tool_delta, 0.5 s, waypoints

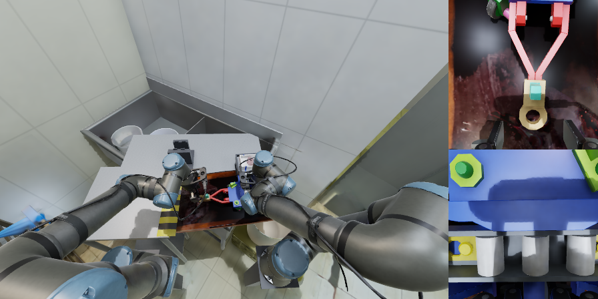R 177 883 425, 0 100 -1, -9 1 100, 22. L -114 844 401, 24 97 4, 16 1 -99, 62. Camera 951, 2 77 63, 100 -2 0

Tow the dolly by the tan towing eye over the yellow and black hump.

R500500500500500500478 L489503520499497506501
